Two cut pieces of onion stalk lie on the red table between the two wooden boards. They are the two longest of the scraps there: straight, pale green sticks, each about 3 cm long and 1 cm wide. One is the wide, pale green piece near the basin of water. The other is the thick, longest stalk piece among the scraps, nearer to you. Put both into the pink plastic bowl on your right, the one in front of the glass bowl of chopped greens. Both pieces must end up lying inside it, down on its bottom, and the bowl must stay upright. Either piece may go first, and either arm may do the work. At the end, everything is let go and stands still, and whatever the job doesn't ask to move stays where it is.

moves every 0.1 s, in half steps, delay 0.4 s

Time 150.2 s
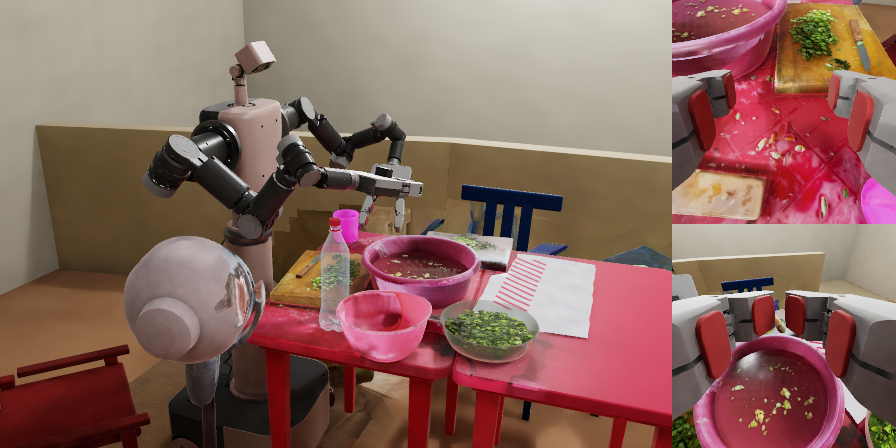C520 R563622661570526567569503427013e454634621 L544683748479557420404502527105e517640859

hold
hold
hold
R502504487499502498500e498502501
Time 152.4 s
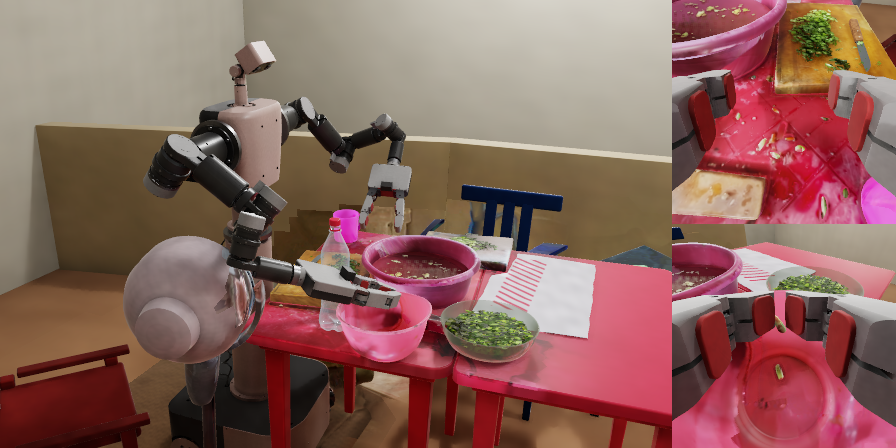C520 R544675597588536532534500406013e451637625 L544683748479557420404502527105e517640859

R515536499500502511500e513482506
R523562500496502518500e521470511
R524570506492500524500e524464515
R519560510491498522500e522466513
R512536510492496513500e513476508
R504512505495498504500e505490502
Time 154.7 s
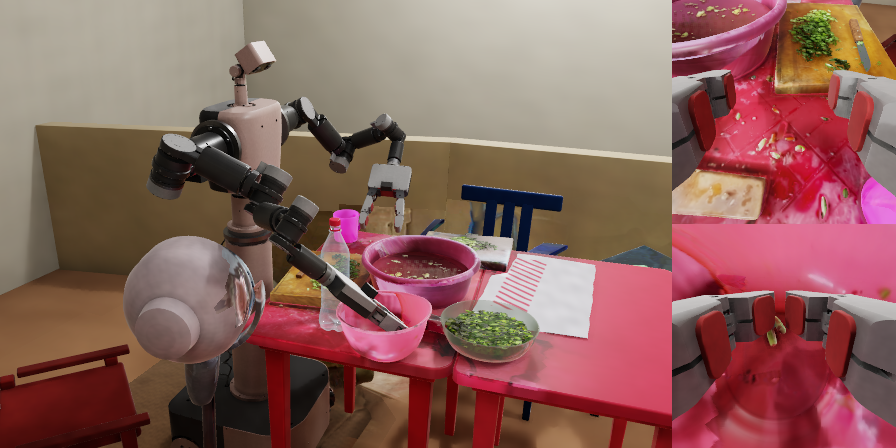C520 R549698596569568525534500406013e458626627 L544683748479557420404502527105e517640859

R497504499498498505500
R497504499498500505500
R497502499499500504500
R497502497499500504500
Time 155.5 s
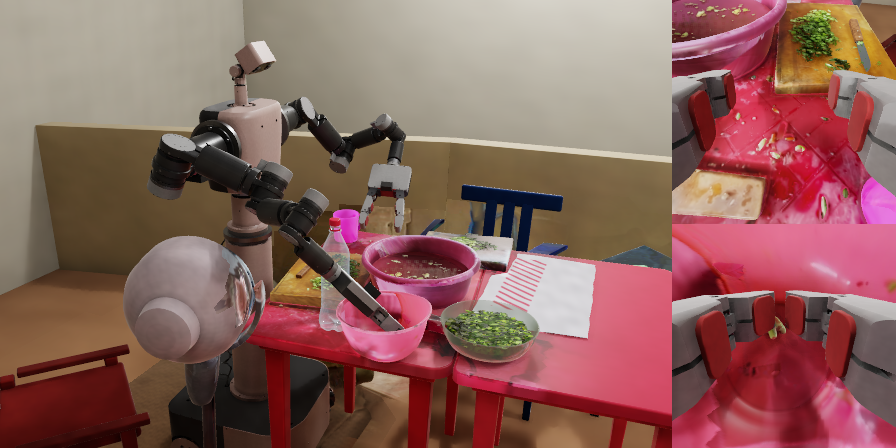C520 R547700596563574524535501406013e459624627 L544683748479557420404502527105e517640859

R497502497499500503500
R500500500499500503510
R498500501501500502510
R497500499500500500509
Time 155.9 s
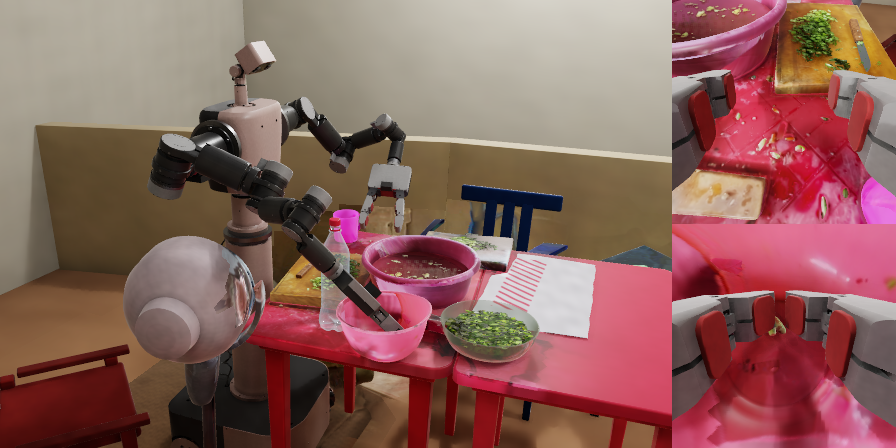C520 R547700595561576522534500406013e459623627 L544683748479557420404502527105e517640859

R497498499500500500510
R497498499
hold
hold
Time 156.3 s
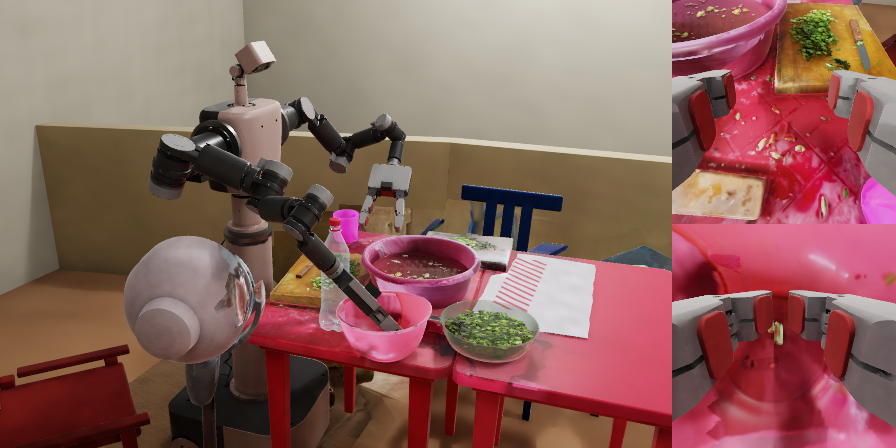C520 R546701594560577522534500406024e460623627 L544683748479557420404502527105e517640859

hold
hold
hold
hold
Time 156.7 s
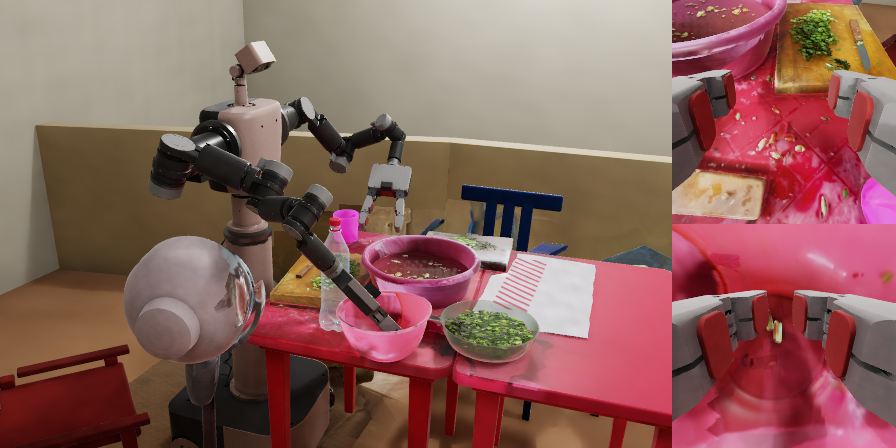C520 R546700594560577522534500406030e460623627 L544683748479557420404502527106e517640859

hold
R498488501
R494476502
R494474502
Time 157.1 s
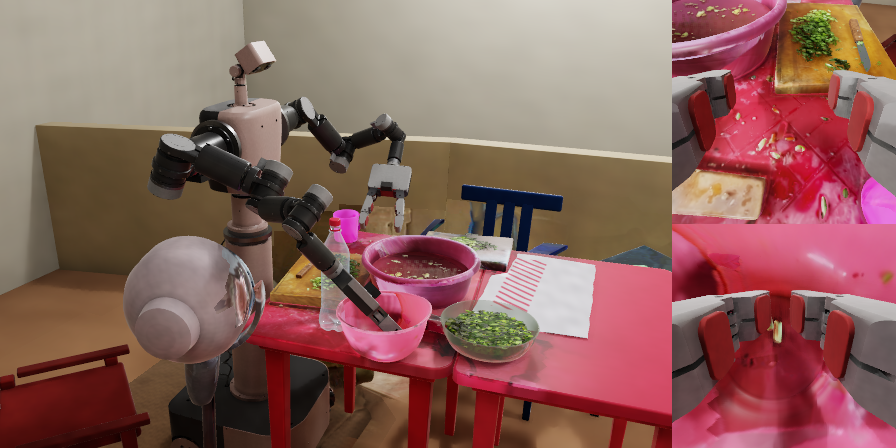C520 R546700594560577522534500406026e460623627 L544683748479557420404502527106e517640859

R494474502
R496482501
R498482501
R494476502
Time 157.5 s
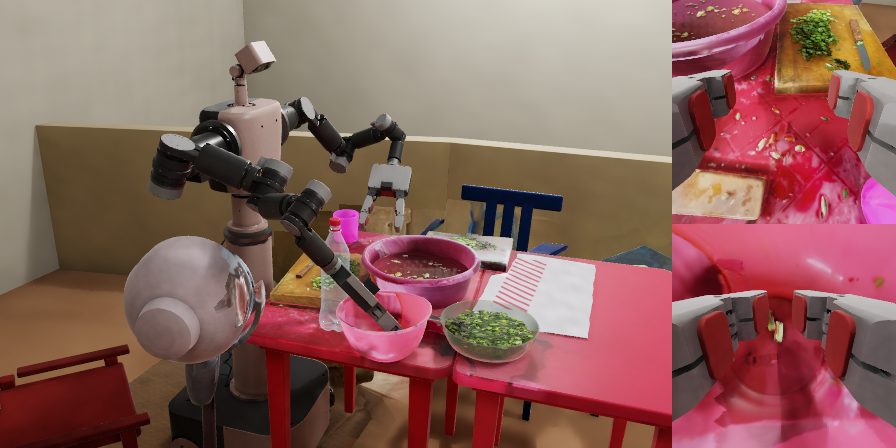C520 R545697594560577522534500406029e460622627 L544683748479557420404502527106e517640859

R494474500
R494474500
R494474502
R496472501
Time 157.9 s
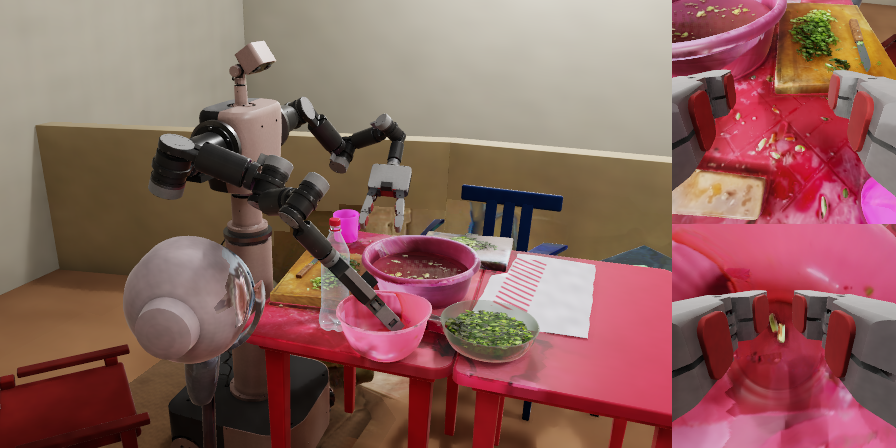C520 R544693595560577522534500406030e461620628 L544683748479557420404502527106e517640859

R498482501
R496482499498500501520
R494476500499500503519
R496472499499500503505
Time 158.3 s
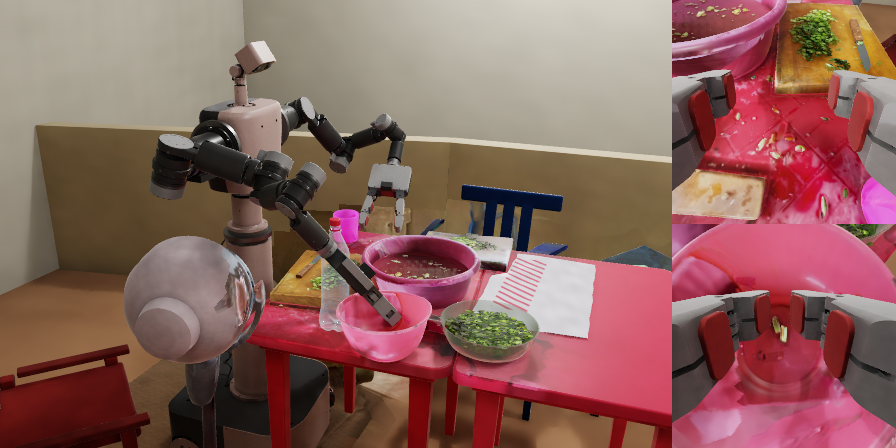C520 R542687595560577522534500406026e462617629 L544683748479557420404502527106e517640859

R494472500
R494472500
R496472499499500503500
R496480499
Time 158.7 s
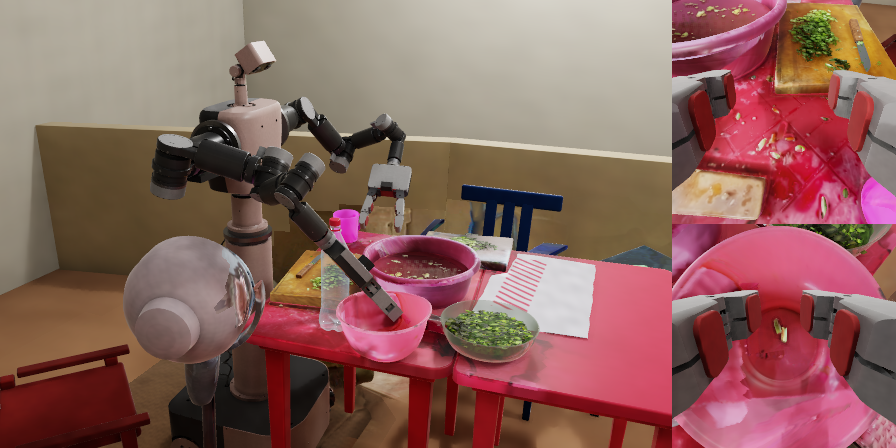C520 R541682595559578521534500406046e462615629 L544683748479557420404502527106e517640859

R496480499499500503540
R496474499499500503540
R497472497498500501534
R497472497499500503522
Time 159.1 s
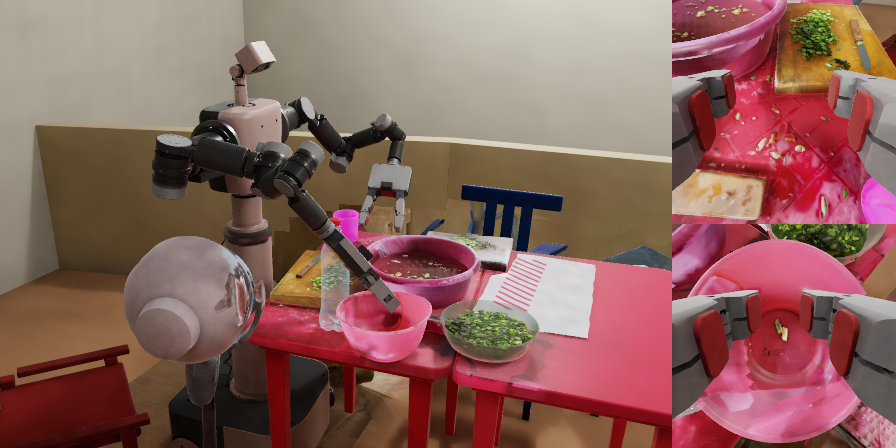C520 R540676595558579521534500406046e463611629 L544683748479557420404502527106e517640859

R497472497499500503506
R497472497
R495474498499500503500
R497486499
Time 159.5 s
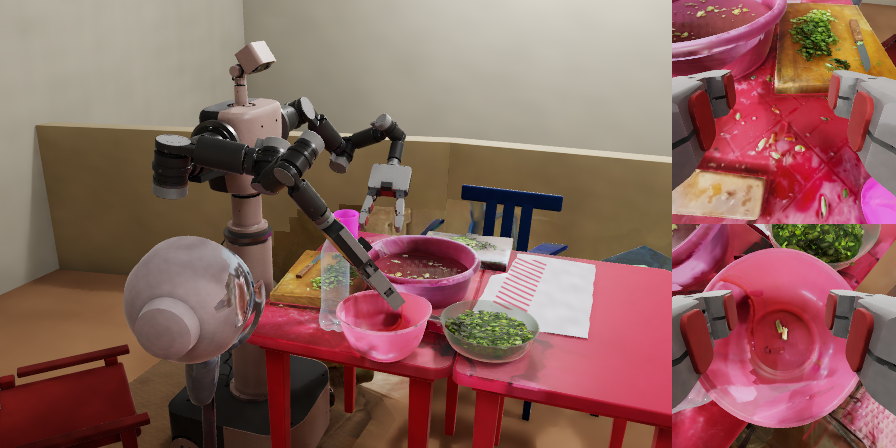C520 R539671595557580520534500406102e463608629 L544683748479557420404502527106e517640859

hold
hold
hold
hold
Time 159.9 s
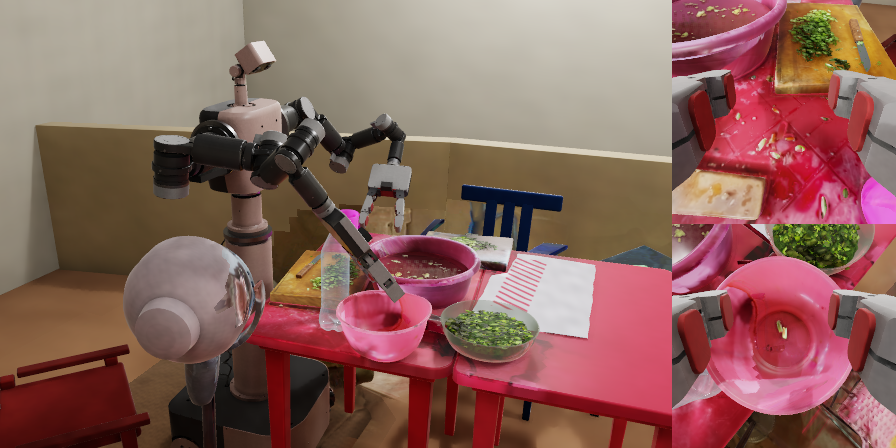C520 R538666595555581520534499406106e463604628 L544683748479557420404502527106e517640859

hold
hold
hold
hold
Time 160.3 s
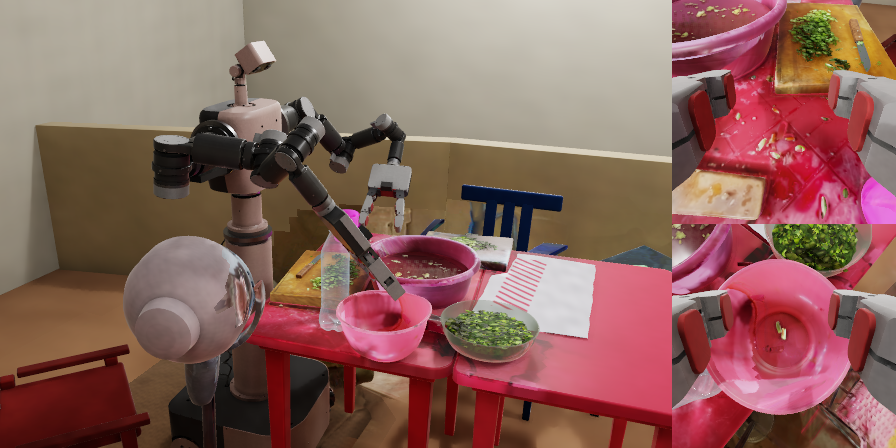C520 R538665595555581519534499406106e463603628 L544683748479557420404502527106e517640859

hold
hold
hold
hold
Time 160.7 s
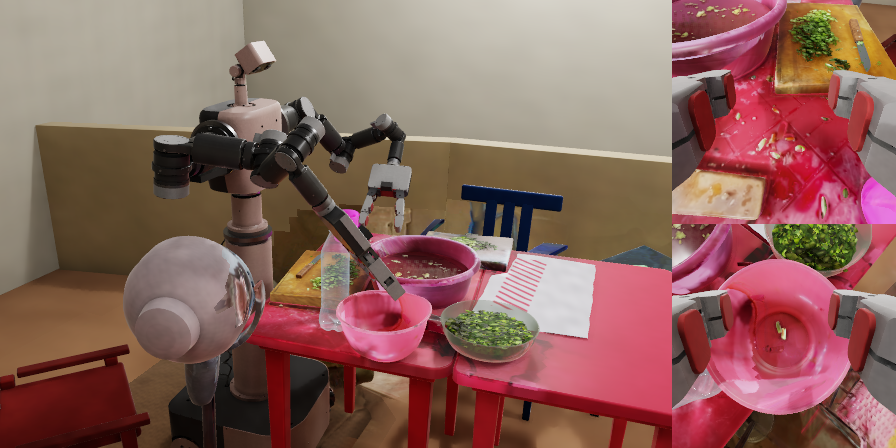C520 R538665595555581519534499406106e463603628 L544683748479557420404502527106e517640859

hold
hold
hold
hold
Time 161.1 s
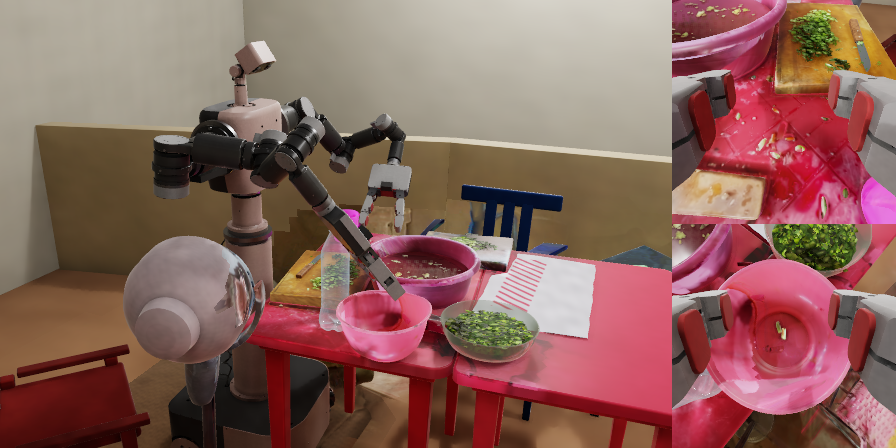C520 R538665595555581519534499406106e463603628 L544683748479557420404502527106e517640859

done
